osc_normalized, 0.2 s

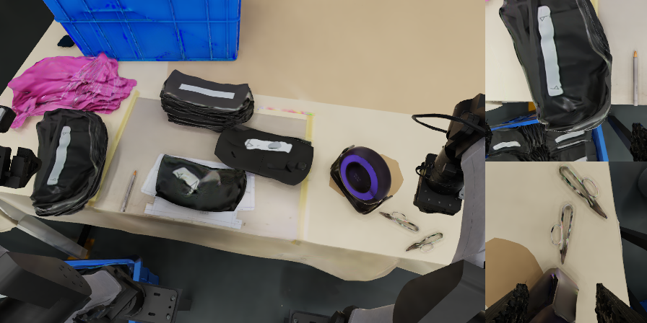R 283 -359 167, -2 -23 -97, -97 24 -4, 48. L 199 447 248, 45 10 -89, 0 -99 -12, 93. Camera 23 -20 752, 43 7 -90, 16 -99 0

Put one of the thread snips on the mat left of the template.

[-0.001, -0.063, -0.257, 0.010, 0.029, -0.014, -0.02, 0.000, 0.000, 0.000, 0.000, 0.000, 0.000, -1.00]
